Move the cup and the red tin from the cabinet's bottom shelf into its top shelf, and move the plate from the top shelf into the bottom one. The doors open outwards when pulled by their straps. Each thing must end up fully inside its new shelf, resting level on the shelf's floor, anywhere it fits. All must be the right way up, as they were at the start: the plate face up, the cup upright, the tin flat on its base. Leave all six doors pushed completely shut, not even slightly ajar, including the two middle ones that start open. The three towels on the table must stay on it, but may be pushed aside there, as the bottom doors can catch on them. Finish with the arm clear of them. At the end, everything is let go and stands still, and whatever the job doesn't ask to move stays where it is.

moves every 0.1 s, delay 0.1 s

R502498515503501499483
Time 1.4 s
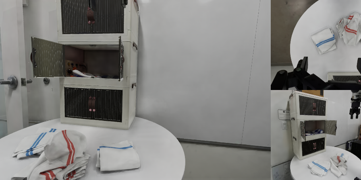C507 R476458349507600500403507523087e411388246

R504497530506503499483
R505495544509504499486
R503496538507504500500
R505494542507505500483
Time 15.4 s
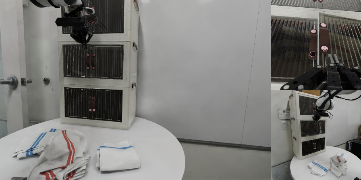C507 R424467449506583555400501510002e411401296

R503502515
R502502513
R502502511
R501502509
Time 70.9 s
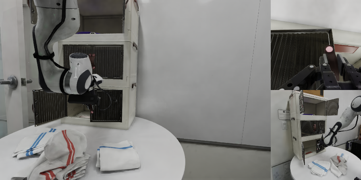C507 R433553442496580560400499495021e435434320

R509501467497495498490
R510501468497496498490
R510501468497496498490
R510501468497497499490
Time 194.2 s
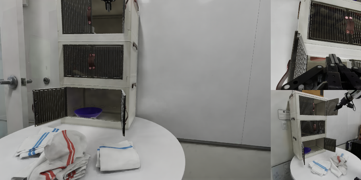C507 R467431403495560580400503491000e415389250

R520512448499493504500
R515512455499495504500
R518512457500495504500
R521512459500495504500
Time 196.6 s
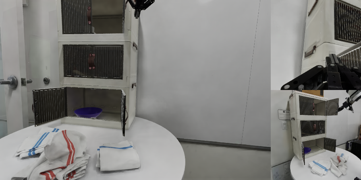C507 R494433416483560578403504476000e421394280

R460503476498505504500
R452504472498505505500
R449506470499504505500
R448508473499505505500
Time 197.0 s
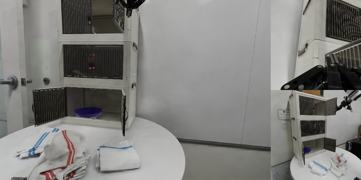C507 R482431416485560578403504478000e419392273

R448510477499506505500
R448512481498506505500
R449513487498508504500
R452513493498510504500
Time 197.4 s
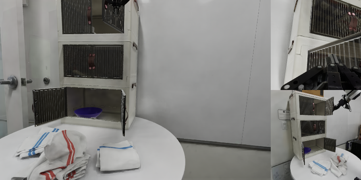C507 R467430416486559579402503480000e417390265

R455512496498511503500
R458512502498513503500
R461511506498514503500
R464511510499514503500
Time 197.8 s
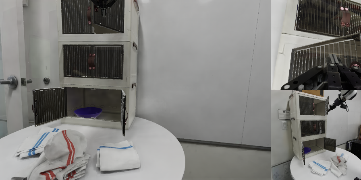C507 R453431422493560580401502489000e415389263

R469511516499514503500
R475511522499515502500
R479511526499515502500
R485508532499515502500
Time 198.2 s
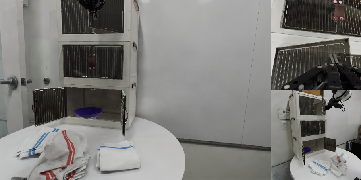C507 R442432429501560580400501500000e412390268

R490506537500514502500
R496503538500514501500
R501502528501511501500
R504501526501508501500
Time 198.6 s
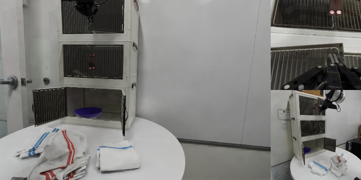C507 R436434440508561579400501510000e410392276

R505500522501506501500
R506498520501505500500
R505498518501505500500
R505499514500504500500
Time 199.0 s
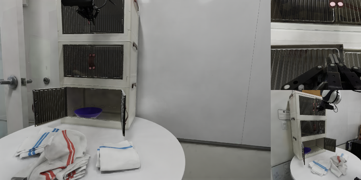C507 R436434447510560579401500512000e409394283

R506500508500504501500
R506500506499503501500
R506500505499503501500
R506500505499503501500
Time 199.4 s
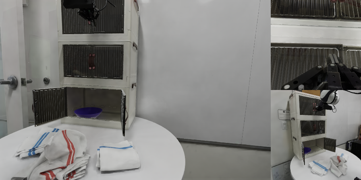C507 R436434451511560579401501513000e409396287

R506500505499503501500
R505500505499503502500
R505500502499503502500
R505500501500503502500
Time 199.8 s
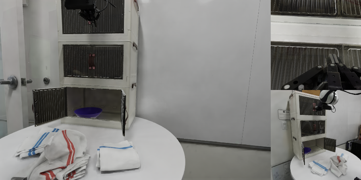C507 R436434453511560579401501513000e409397289

R505500501500503501500
R505500501500503501500
R505500501500503501500
R505500501500503501500
R505500501501503501500
R505500501501503501500
R505500501501503501500
R505500501501503501500
R505500501501503501500
R505500501501503501500
R505500501501503501500
R505500501501503501500
R505500501501503501500
R500504488500503501500
R494507474
R489511461
R488510459
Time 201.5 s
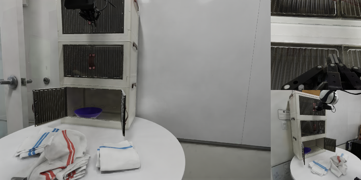C507 R436435452512561578401502514000e409396287

R481517457498500502500
R476524457497499502500
R472531458496498502500
R477526464497499502500
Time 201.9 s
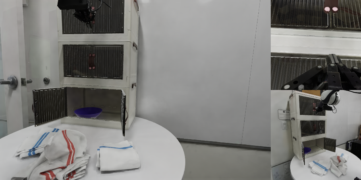C507 R430440445511563577401502512000e409394283

R475529469496498502500
R474530473496498501500
R470535475495497501500
R475529478496498501500
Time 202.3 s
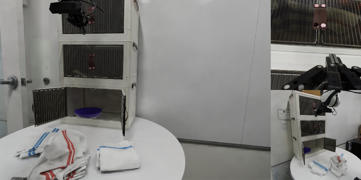C507 R422449442507567574400502508000e408393281

R475530479496498501500
R475531480496498501500
R472536481495498500500
R477530483496498500500
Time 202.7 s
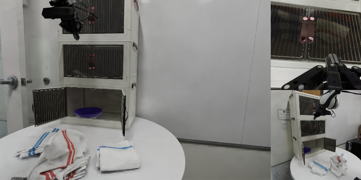C507 R414457439504571570400502504000e407393281

R476532484495498500500
R475533484495498501500
R472537484494497501500
R478531484495498501500
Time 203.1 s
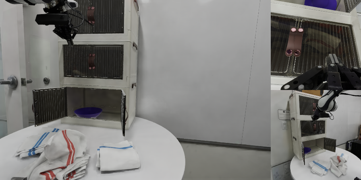C507 R406466438502574567400503499000e405394284

R476532484495498501500
R475533484495498501500
R471536483494497501500
R477530484495498501500
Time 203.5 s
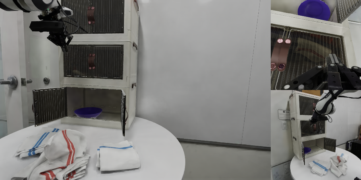C507 R398476437499578563400503495000e403396287

R476531484494498501500
R476532484494498501500
R472535483493497501500
R477528484494498501500
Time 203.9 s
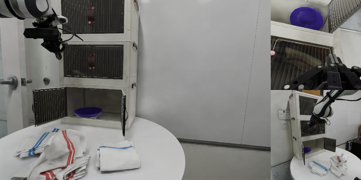C507 R390485436497581559400503491000e401398290

R476529484494498500500
R476530485494497500500
R472534485493497500500
R478527487494498500500
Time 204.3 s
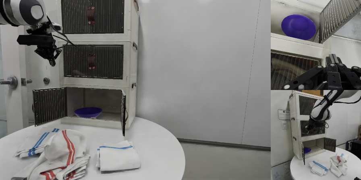C507 R382495434495584554401502487000e399400293

R477528488494497500500
R476529489493497500500
R472532489492497500500
R478526490494497500500
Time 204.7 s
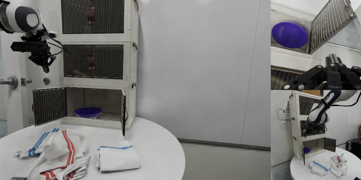C507 R374504432493587549401501483000e397402297

R475526493494497500500
R473526494494497500500
R469529495494497499500
R475522495495497499500
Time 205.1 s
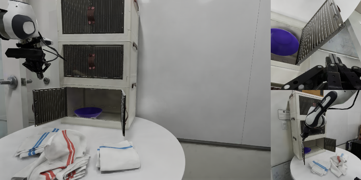C507 R366512432490589544402500479000e394406302

R473522500497499499500
R472521505
R468522509
R478531505
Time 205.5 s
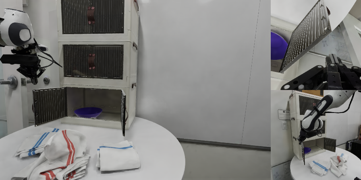C507 R357520433489590541403499476000e391411307

R491539501
R503541498
R521528492501503499500
R534513486501504499500
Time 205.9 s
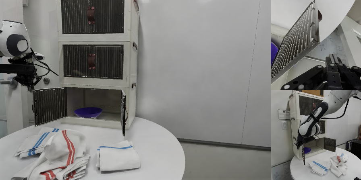C507 R354532434490591540403499476000e389417311

R545500480501505500500
R538493478501504500500
R539491473501504500500
R540489469501504500500
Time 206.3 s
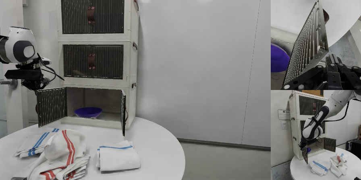C507 R365535433492591541402500481000e392417312

R544489466501505500500
R537490468501504500500
R540491471501505500500
R542491475502506500500
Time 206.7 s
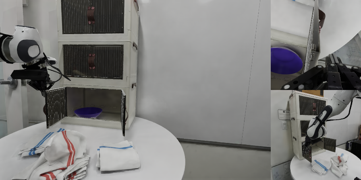C507 R376534430494591542401500485000e395414311

R547492477503507500500
R539492479502505500500
R540492483503505500500
R541491488504506500500
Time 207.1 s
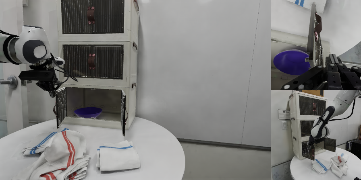C507 R388535429496590544400500492000e399413310

R545491492505507501500
R535492491504505500500
R535493497504505500500
R534493503504505500500
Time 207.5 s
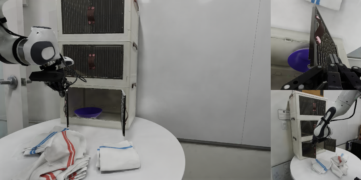C507 R401534431499588547400500498000e404413311

R536494510505505500500
R529496509505504500500
R528497517505504500500
R526498524505504500500
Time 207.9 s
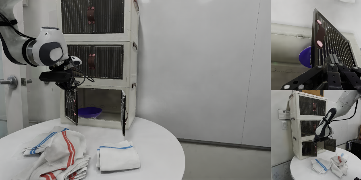C507 R410533435501586550400500503000e407414312

R526497530506503499500
R521497525505502499500
R517498525504502499500
R513498523503501500500
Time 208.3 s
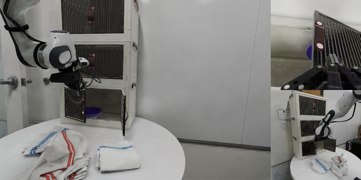C507 R418533443503584553400500506000e410419316

R510497522
R509497519502501500500
R508497516e499509506
R504498509
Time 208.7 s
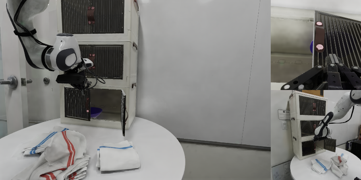C507 R421533450503583556400499507000e411423319

R502497507
R502496507
R502496507
R503496508
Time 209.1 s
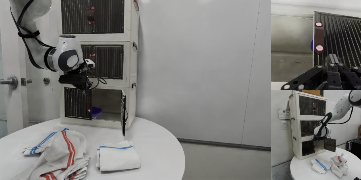C507 R421533453503583556400498507000e412425320

R504497507
R504497505
R504497501
R503496500
